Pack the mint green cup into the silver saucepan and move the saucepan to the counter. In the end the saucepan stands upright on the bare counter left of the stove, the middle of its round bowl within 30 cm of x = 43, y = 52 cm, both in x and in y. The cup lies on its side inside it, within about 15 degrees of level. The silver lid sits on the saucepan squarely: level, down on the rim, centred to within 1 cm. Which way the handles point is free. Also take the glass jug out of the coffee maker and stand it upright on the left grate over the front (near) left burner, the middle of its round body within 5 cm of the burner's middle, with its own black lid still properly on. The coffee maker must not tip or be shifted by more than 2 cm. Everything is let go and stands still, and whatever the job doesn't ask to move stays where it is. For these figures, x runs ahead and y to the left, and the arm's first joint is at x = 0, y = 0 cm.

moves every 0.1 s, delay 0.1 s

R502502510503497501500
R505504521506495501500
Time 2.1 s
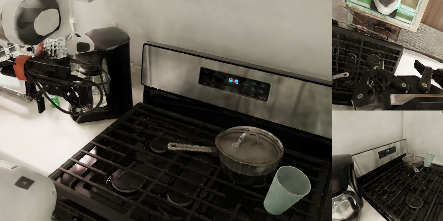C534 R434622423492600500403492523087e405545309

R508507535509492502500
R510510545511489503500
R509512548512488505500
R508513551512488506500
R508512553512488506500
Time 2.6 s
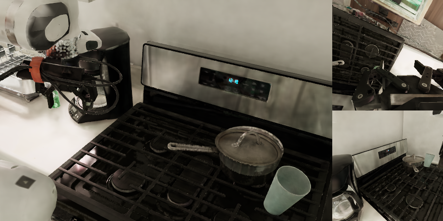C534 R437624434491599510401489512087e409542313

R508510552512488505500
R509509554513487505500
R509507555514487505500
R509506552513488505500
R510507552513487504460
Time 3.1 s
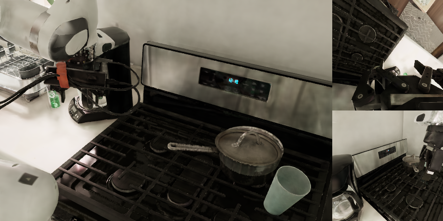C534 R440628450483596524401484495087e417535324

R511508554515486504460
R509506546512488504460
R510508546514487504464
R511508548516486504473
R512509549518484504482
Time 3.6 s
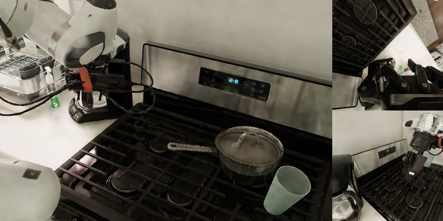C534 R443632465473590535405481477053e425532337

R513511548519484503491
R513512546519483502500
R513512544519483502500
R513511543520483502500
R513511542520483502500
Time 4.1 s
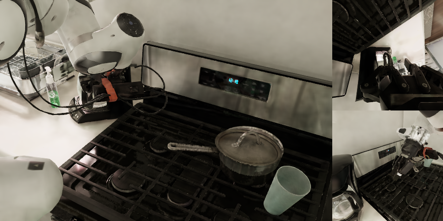C534 R445636478459578548413483453039e432530351

R512509540518483502500
R511508537516485501500
R510507534514487501500
R507504527510491500500
R506503523509493500500
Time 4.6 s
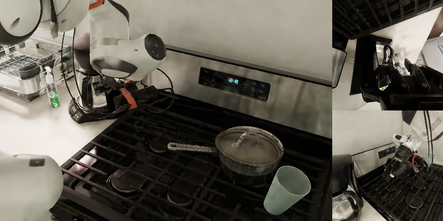C534 R448640488447566554424491436039e432531367

R505501520508493500500
R505500519509494501500
R506500518508494501500
R507500517508494501500
R508501516508494501500
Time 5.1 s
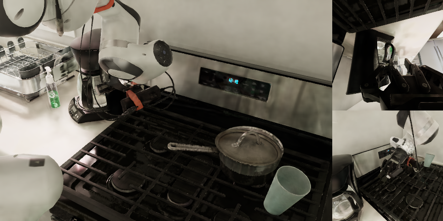C534 R448642492442561554429495430039e431533376

R507500515507495501500
R507499512505497501500
R506498510504498501500
R504496508503499501500
R504495507503500501500
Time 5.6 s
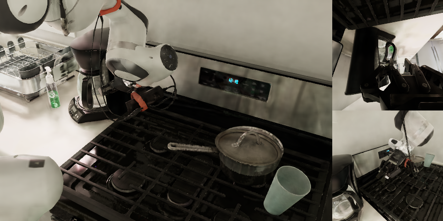C534 R449643494440559554432497427039e431535382

R504494507503500501500
R504495505
R503498503
R501500502
hold
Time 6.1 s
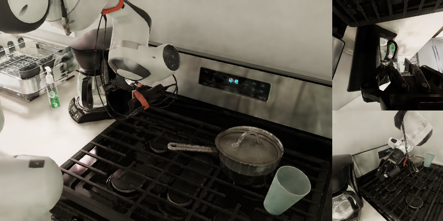C534 R450642496439557556432499427039e431535383

hold
hold
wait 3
R495504503500497502500
R491509506499493504500
R485520512498487508500
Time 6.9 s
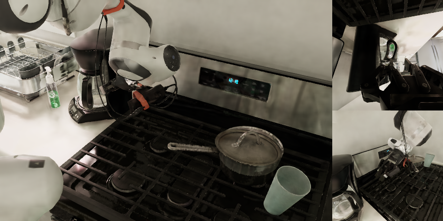C534 R449642496437556555433498425039e431536385

R483531517496483511500
R481540522495480513500
R480546525495478513500
R480548527495477514500
R479546528495477514500
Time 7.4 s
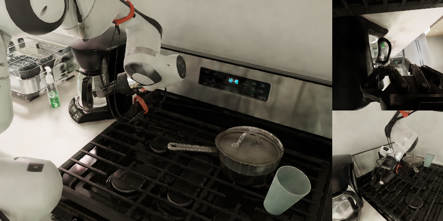C534 R440649500419545537453487413039e432547403

R478538526496480512500
R479530524496485509500
R485518518498490505500
R486507515498495503500
R488499512498498502500
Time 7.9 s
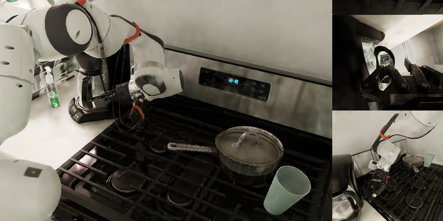C534 R431663507408535517474479406039e437566420

R488495510
R492495506
R492496505
R493498505
R491499506497501500500
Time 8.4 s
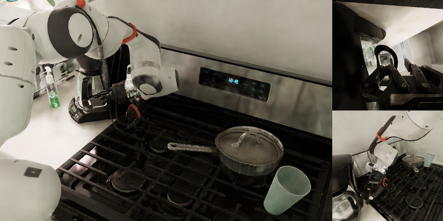C534 R427663510407533516477479405039e436568422

R490499506497501499500
R490500507497502499500
R491501507497502499500
R494501506497502498500
R497501506497503498500
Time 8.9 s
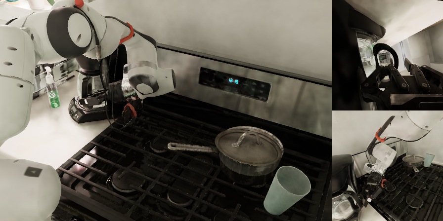C534 R424662510406532514478479405039e435568422

R500501505497503498500
R501501505497503498500
R501501505497503498500
R501501505497503498500
R500500504498502499500
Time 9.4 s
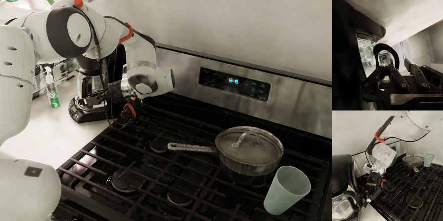C534 R423663511407533515477479405039e435568422

R499498502
R499498501
R500497500
R500497499
R501497499
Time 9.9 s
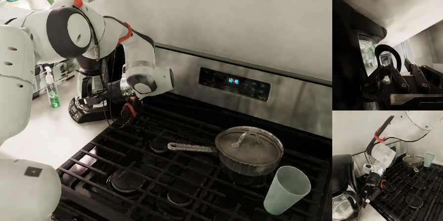C534 R423663512407534516476477406039e435568422

R501498499
R500499498
R500500498
R500500498
R500501498
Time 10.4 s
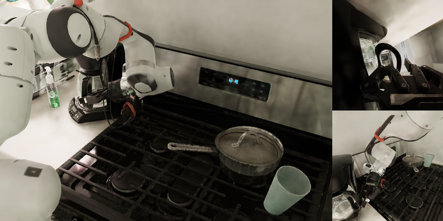C534 R423663512407534516476478406039e435568422

R500501498
R500501498
R499501498
R499501498
R500500498
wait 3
R500500499500500499461
R500500499500500499460
R500501499500500499463
R500501499500500499472
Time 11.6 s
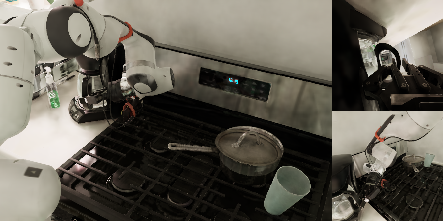C534 R423662512407534516475477406023e435567422

R499501499500500500481
R500501499500500500483
R500501499500500500483
R500501499500500500484
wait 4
R500500499
R499500500
R497499500501500499490
R495497500
R494496501502500499490
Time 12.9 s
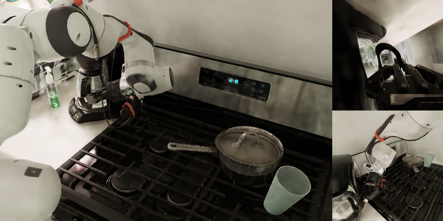C534 R423662512407534516475478406016e435567421

R493495501503500499490
R494494502504500499490
R493493503504500499490
R494493503503500500490
R495493503
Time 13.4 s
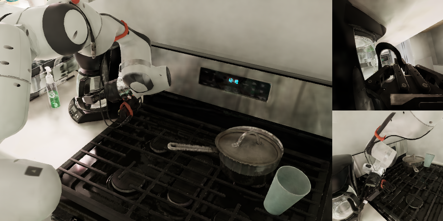C534 R421662511408535517475480405015e434565421

R496493503
R497493504
R497494504
R497494504
R498494504
R498494504
R499494504
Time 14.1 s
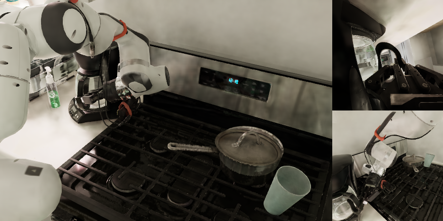C534 R420662511408535516475480405015e433565420

R500494504
R501496504
R501498503
R501499502
hold
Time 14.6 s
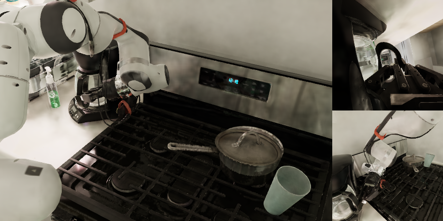C534 R419661512408535517475482405015e433564420

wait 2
R497501498
R494501496
R487501493
R481501489
R477500486
R475498483
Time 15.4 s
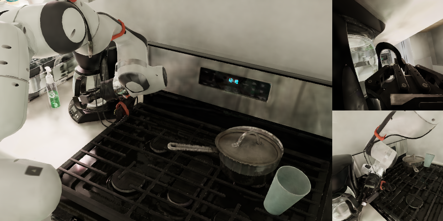C534 R417661511407534517476481405015e432563419

R475497480
R476496476
R479496471
R481496467
R485495462
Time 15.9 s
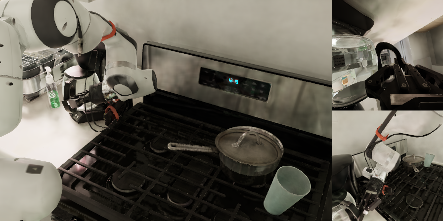C534 R408662504407534516476481405015e429558416

R488494458
R496491453
R502489449
R504490458
R512489457500501498490
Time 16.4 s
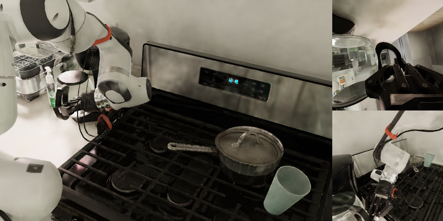C534 R405661491407533518475481405015e428551409

R518490456500502498490
R521491455500503498490
R525491453500504499490
R527491452500504499490
R529491452500504499490
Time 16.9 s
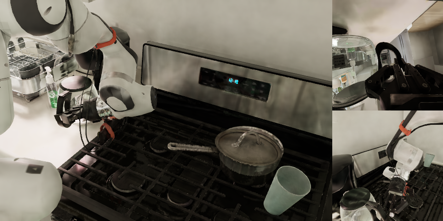C534 R411659478408533522471481406015e431544400

R521492464500503499490
R521492464500503499490
R521493463500502498490
R525494458500502498490
R520494467
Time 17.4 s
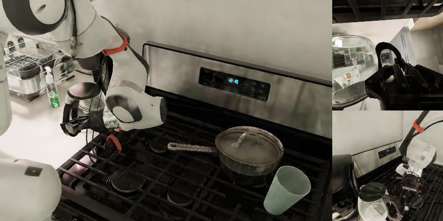C534 R419659465410534527466481408015e434540392

R522493465501502499490
R524494463501502499490
R527494458
R521494467
R522493466500501500490
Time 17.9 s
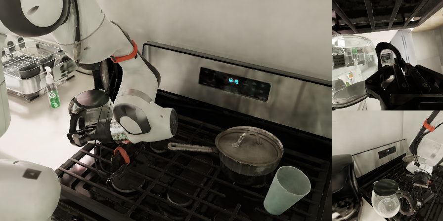C534 R428659453411535530462482409015e437538386

R522492464500501501490
R525492459500501501490
R520491468
R521489466501502502490
R522489464
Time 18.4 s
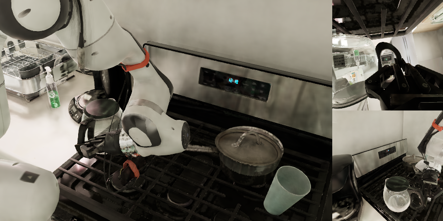C534 R436661441413536533458482411015e440537382

R525489458501501502490
R520489467
R520490468501501502490
R519491469501501502490
R518491469
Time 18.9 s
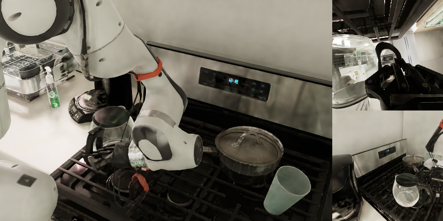C534 R444661431414537536455482412015e443536378

R518492471
R514492477
R512494480
R511496483500498503490
R511498484500498503490
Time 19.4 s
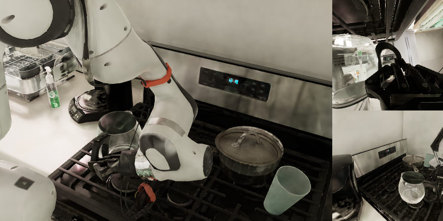C534 R449661424415536539453484413015e445536376

R512499484499498503490e511505506
R512500484499498503490e511506506
R513500485499497503490
R513500487499497502490
R511499489499496502490
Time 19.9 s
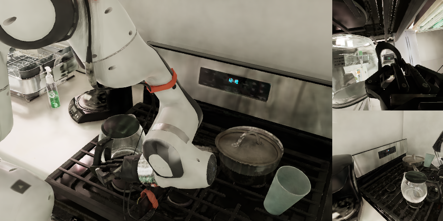C534 R451662420416536540452484414015e447536376

R508498491498496502490
R506497492498496503490
R505497493499496503490
R505496493499496503490
R506496493499497503490
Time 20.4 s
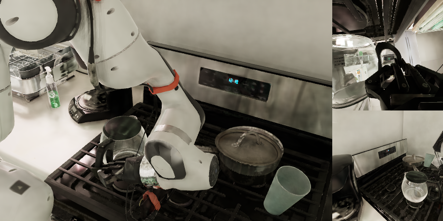C534 R452662419416536540452484413015e448537377

R506497494499497502490
R505499496
R502499497
R500500499
hold
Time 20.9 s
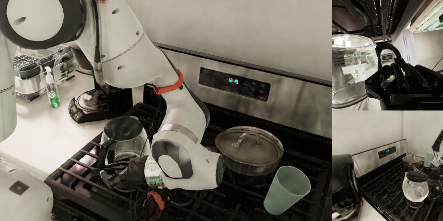C534 R454661418414535537456482412015e449538379

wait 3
R500501501500501500490
R500504501499501500490
R500507502
R500510502498501501490
R500512503
R501511504
R501510506
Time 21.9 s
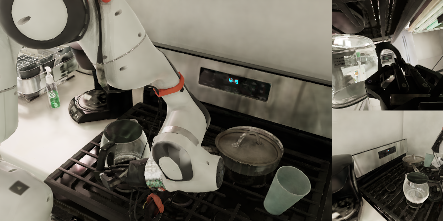C534 R453663417413534536456480412015e450539380

R501509507e508505504
R501507508e507503502
R501505508
R502505507
R502505506
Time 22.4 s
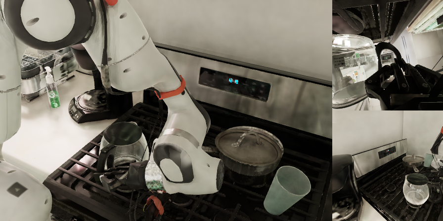C534 R453665417413534535457480412015e451540382

R502505506
R502505506
R502505506
R502504504
R501503502
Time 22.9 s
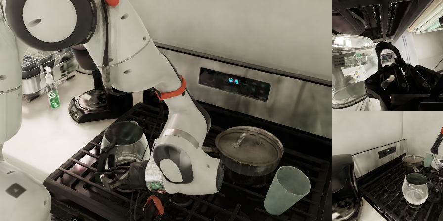C534 R453665418413534536456480413015e452540382

R501502501
hold
hold
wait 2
R500501499498500500525
R500501499498500500525
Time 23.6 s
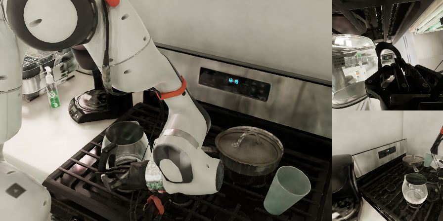C534 R454666419413534537455480413015e452540382

R500501499499500500524
R500501499498500500516
R499501499498500500507
hold
hold
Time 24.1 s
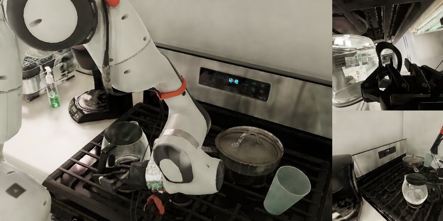C534 R454666419414534537455480413039e452540382

hold
hold
hold
hold
hold
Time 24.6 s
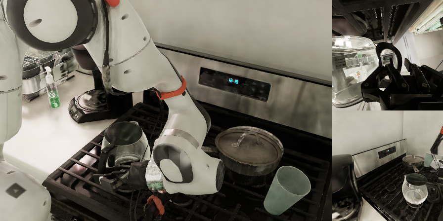C534 R454666419414534537455479413039e452540382

R506497496
R513494493
R526487488500500499500
R537481485500502498500
R535479485
R532468489499507495500
R527460494497512490500e467473437
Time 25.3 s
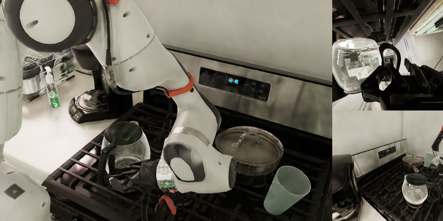C534 R463664416416538538453480414039e452539378

R524452498496515486500e449467413
R522447500496518482500
R517444500497520481500
R514445499497521480500
R512449500496521481500
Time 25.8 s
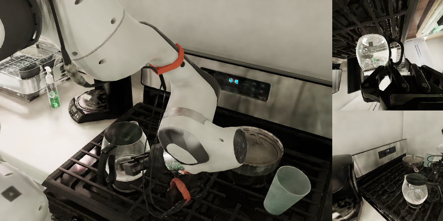C534 R475651416432556547435483426039e439532357

R513453500495521482500
R516460501494521484532
R520467502492522487532
R524477503490523491529
R527485505489524495520
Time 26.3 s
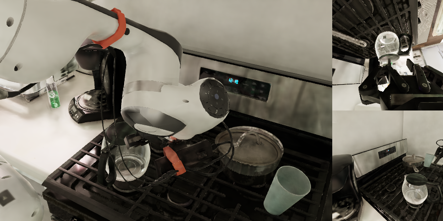C534 R484635418460572557415494448054e416532334

R530494506488524499512
R532500507488524502500
R535503507487524504500
R538502508487524505500
R542503509487524505500
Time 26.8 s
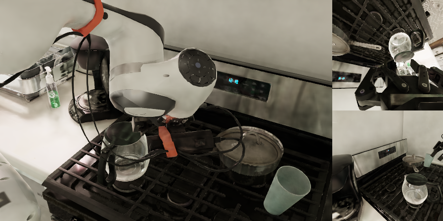C534 R494631422479580557403490479070e411533334

R544504510486523505500
R544505510486523506500
R544506511486523506500
R545506511486524506500
R546506511486524506500
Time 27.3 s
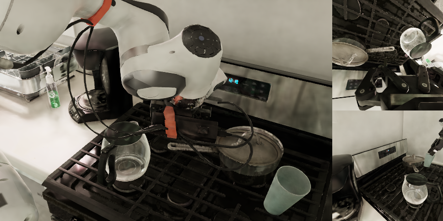C534 R508629427492586550402484512070e415531342

R546506511486524506500
R546506511486524506500
R546507511486524506500
R546507512486524506500
R547507512486524506500
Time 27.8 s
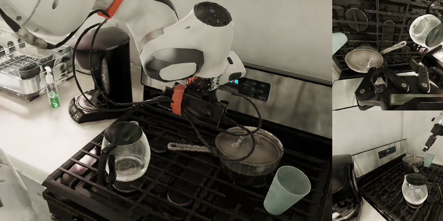C534 R521628432500593538412482544070e423530352

R547507512486524506500
R546507511486524506500
R545507510486524507500
R544507509486524508500
R544507509486524508500
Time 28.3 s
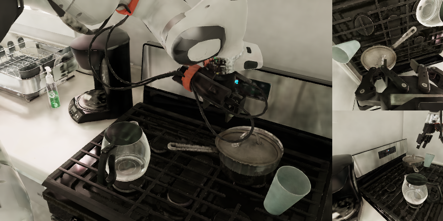C534 R536627437507597524431487571070e434531361

R542507508487523508500
R538507506488520508500
R533508505489517507500
R524508502491511506500
R520508500492509505500
